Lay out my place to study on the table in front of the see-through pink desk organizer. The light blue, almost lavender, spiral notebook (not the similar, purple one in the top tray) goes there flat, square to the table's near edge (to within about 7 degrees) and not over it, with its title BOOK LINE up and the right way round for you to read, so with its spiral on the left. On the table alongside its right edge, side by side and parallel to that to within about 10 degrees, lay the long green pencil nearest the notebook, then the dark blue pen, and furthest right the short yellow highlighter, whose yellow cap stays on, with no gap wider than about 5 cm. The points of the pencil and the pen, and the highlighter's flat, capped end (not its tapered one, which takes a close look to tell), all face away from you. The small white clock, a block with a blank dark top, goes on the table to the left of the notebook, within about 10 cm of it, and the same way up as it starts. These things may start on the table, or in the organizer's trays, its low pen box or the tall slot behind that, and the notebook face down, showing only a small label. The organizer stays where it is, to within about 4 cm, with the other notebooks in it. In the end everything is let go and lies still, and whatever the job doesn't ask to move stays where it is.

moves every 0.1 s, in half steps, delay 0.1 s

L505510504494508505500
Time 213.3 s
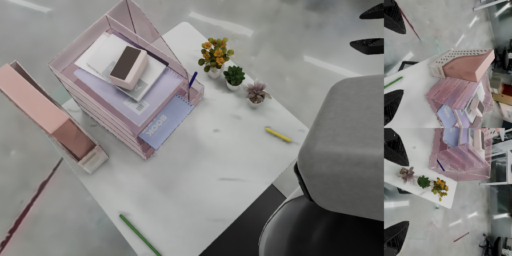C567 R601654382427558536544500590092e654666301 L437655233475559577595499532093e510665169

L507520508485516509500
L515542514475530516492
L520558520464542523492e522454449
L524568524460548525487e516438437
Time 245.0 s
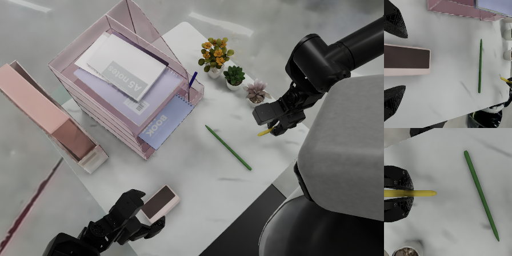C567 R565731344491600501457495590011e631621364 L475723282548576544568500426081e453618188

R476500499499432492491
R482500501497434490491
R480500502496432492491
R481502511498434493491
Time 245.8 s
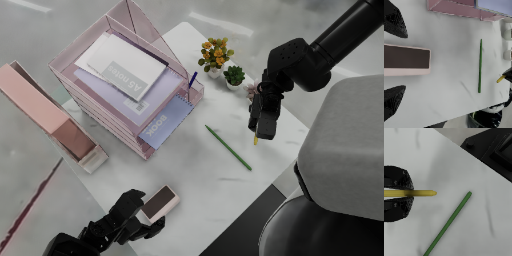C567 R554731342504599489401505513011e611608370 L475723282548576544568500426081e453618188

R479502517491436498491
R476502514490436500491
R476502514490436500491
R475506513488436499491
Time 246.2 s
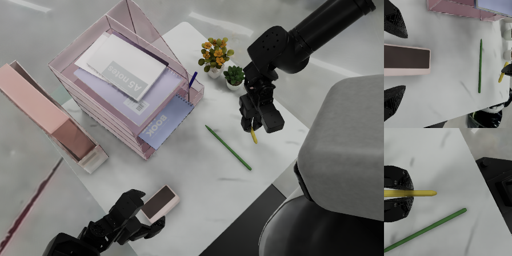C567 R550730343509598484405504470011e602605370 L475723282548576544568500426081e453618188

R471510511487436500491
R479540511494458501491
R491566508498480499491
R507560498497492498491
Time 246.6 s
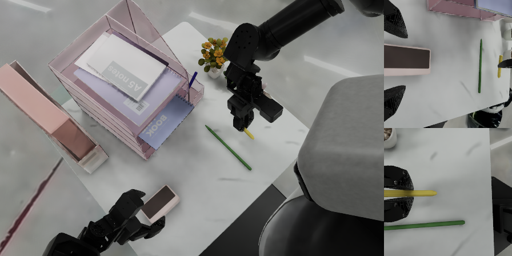C567 R544735345516597482425500433011e587609367 L475723282548576544568500426081e453618188

R506544499
R504522501501500498514
R506510499501500498512
R506504499501500498509
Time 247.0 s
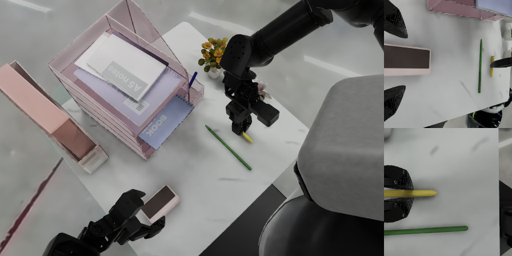C567 R545742345516597481427499432014e583614366 L475723282548576544568500426081e453618188

R506502499
R506502499
R504502501
hold
hold
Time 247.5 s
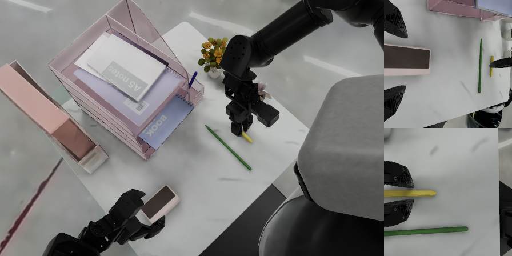C567 R545742345517597482426500432020e583614366 L475723282548576544568500426081e453618188

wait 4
R500480500
R500458500
R486426512500488503500
R474406523500476503500
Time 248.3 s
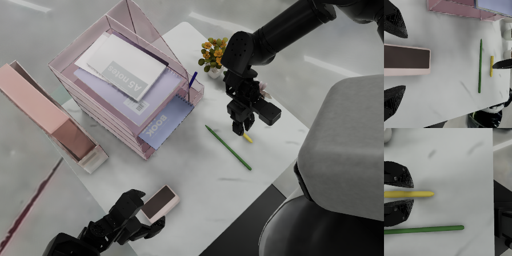C567 R546736344518597481428500431020e583611366 L475723282548576544568500426081e453618188

R450420545502456507500
R432446559504440511500
R428464560507436513500
R430468554509438515500
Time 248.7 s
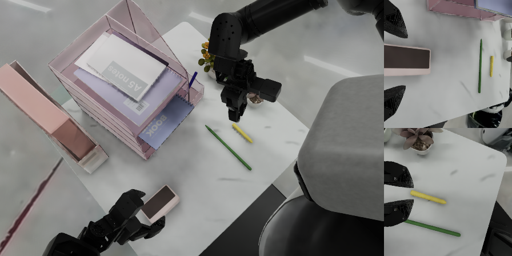C567 R540724351520597487451499413020e578604364 L475723282548576544568500426081e453618188

R436472547511436516500
R438474543512436517500
R442476539513436515500
R443478537513438515500
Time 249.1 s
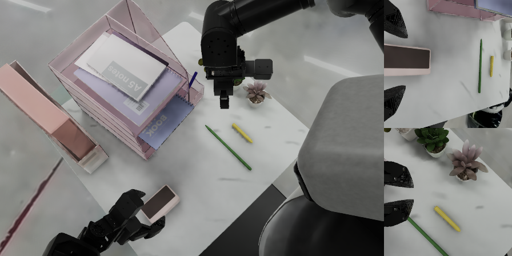C567 R528719362513599503495503400020e572602361 L475723282548576544568500426081e453618188

R443480534516438515500
R446480537519438515500
R449482539520438513500
R453482542523438513500
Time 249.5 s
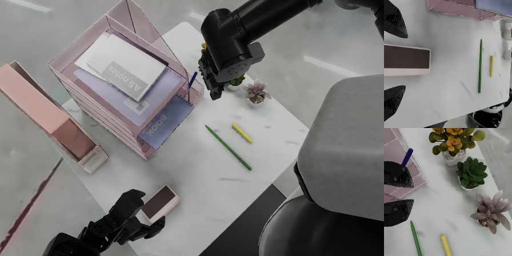C567 R515715372495598519544519412020e572596361 L475723282548576544568500426081e453618188

R455482541524442511500
R457484540524444511500
R468488531519460508500
R485494519512476504500
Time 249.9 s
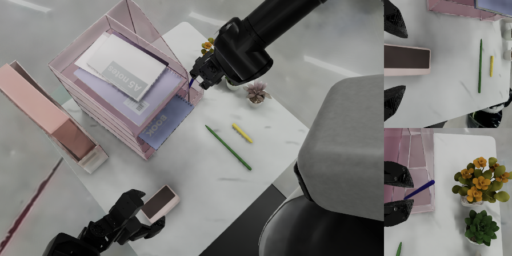C567 R505713379478593529570536438020e574591361 L475723282548576544568500426081e453618188

R490496510506488502500e509502505
R496496505e506504505
hold
R496498495
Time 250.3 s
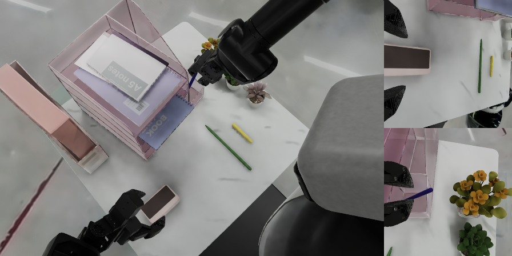C567 R503712382473591531575540448020e575591361 L475723282548576544568500426081e453618188

R498498496
hold
hold
hold
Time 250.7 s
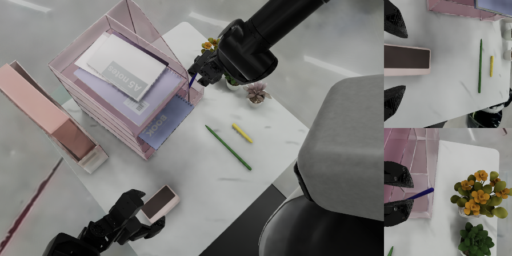C567 R503712381473591531576540448020e575591361 L475723282548576544568500426081e453618188

R494516505
R490534510
R489550514
R489558517
R492552517
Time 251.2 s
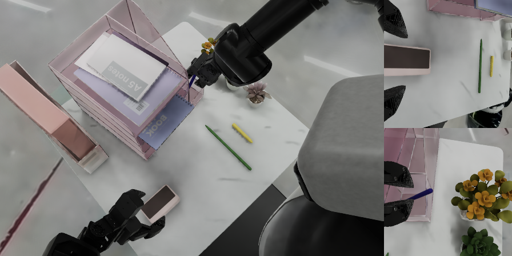C567 R500718384472591531575540448020e573596361 L475723282548576544568500426081e453618188

R494542511
R495530509
R495526509
R498516506500500500486
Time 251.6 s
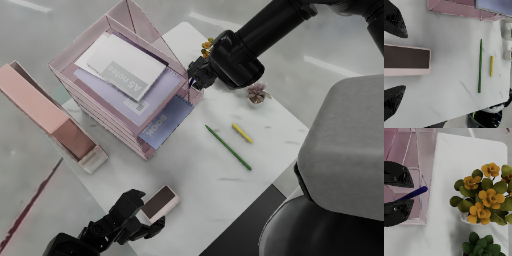C567 R499725386473591531575540448020e570602360 L475723282548576544568500426081e453618188

R502506501500500500486e505510504
R502502501500500500490
hold
hold
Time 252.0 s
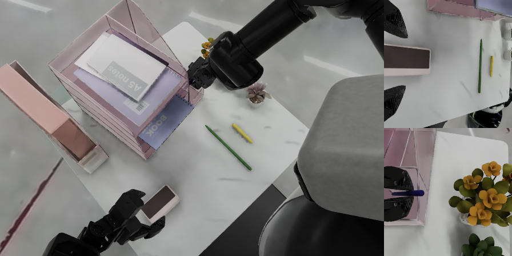C567 R498727386473591531575540448009e570604360 L475723282548576544568500426081e453618188

hold
R506492499
R510484497
R517458498
R521438499
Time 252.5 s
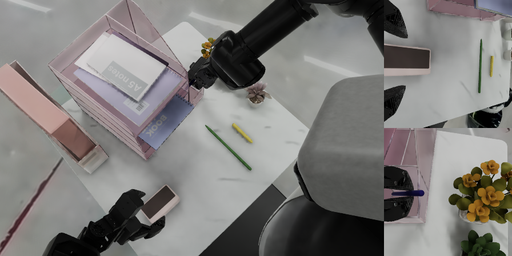C567 R500725385473591530575540448009e572601361 L475723282548576544568500426081e453618188

R528412504
R536396505
R528412509
R518438506
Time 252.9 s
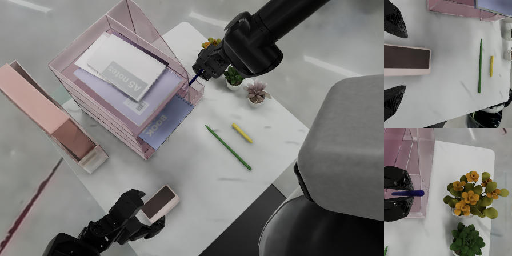C567 R506709386473591531575540448009e580590363 L475723282548576544568500426081e453618188

R510474500
R503490502
hold
hold
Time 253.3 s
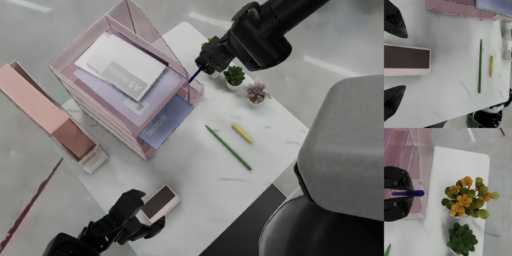C567 R508703386473591531575540448009e584585363 L475723282548576544568500426081e453618188

hold
R512502494496508505500
R525508487494518511500
R546520467488536521500
R559528450482546529500
R563536435480552530500
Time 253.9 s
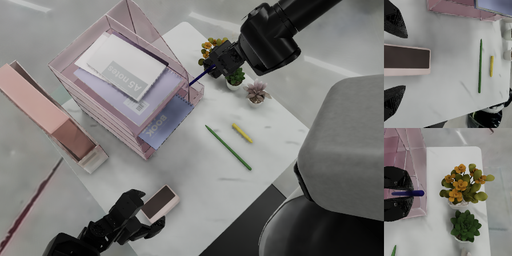C567 R515705383468589532559545433009e592590366 L475723282548576544568500426081e453618188

R554538433481554531500
R547542423481552531500
R548544421480554530500
R545546416480554530500
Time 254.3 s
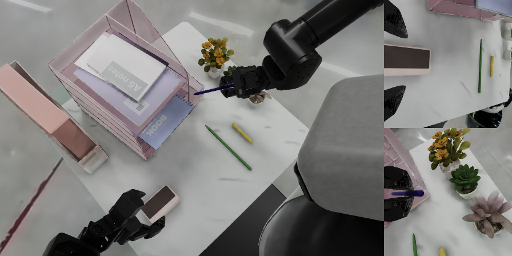C567 R525712370461585536517545412009e607604369 L475723282548576544568500426081e453618188

R543548415480552530500
R544550410478552528500
R545552409476554527500
R543550409475552526500
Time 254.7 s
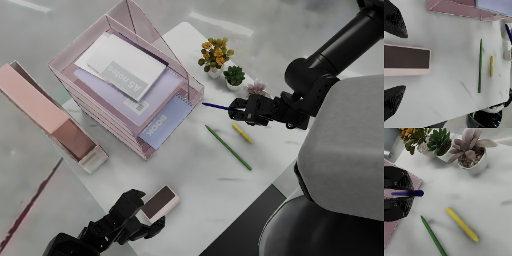C567 R531719357456580541476533409009e617617368 L475723282548576544568500426081e453618188

R544548410475552526500
R544548417478550526500
R542552416476548524500
R529566444483530515500
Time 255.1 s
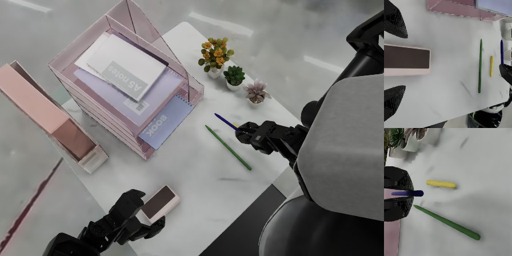C567 R539728340456577546434507425009e622636362 L475723282548576544568500426081e453618188

R517578468492512504500
R506560492
R501538496
R497516500499500502513
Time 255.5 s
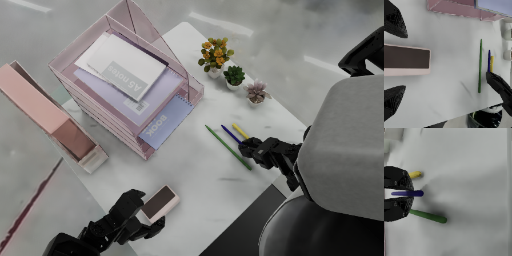C567 R542741334457578546427500432009e621647357 L475723282548576544568500426081e453618188

R497504500499500502513
R497500500500502500510
R500500500500502500505
hold
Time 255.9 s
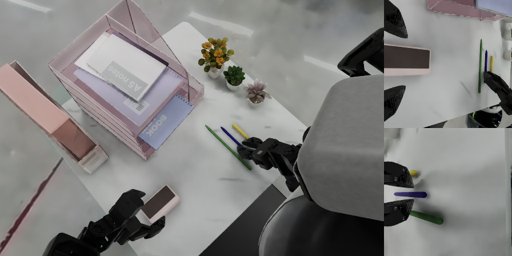C567 R542742334457578546427500432020e621648357 L475723282548576544568500426081e453618188

hold
hold
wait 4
R499476502 L504486501495496491500
R499454502 L508472503490492480500
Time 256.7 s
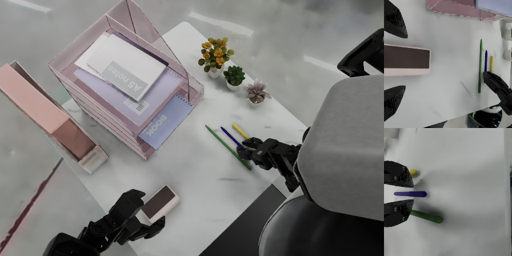C567 R542741334457578546427500432021e621647357 L475723282549576543568498427081e453617188

R483426502496504512500 L508444509484484462493
R475410503492508524500 L511424511476478446493
R455426506486514545505 L509416515474478442487
R443452509479520557505 L511416516473482441489
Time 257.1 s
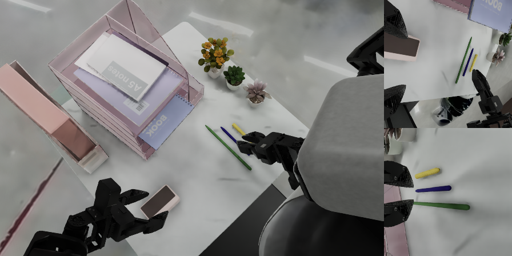C567 R538727334449574544425487436021e626643358 L479711282567563540570465438078e452616190

R448474508475520559508 L510416513467484441484
R448474508472518559506 L512418514466486443488
R448474505470516558507 L512416514464490442485
R446474504469514557505 L514418511461492442489
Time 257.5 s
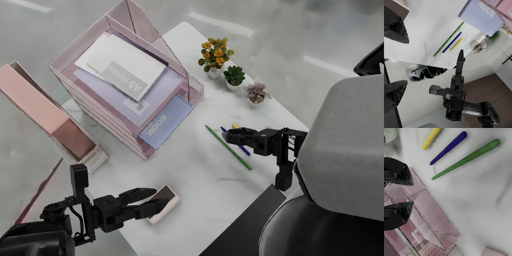C567 R525718337426553541433443453029e630648353 L483693284585537536551424459063e449615199

R449476504470510552506 L513420513463496446486
R451478505469506550500 L513424513462498448489
R452476506470504548506 L508448509471500462490
R453472509469504547500 L505468506483500477493
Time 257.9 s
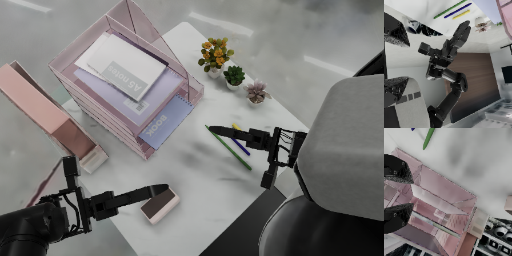C567 R514712338411529536460413473035e629654349 L486677286594511532517403484051e447615210

R449470506468502548506 L502486501493500489495
R449468511466500550500
R461478511473500538500
R475484513483502525500
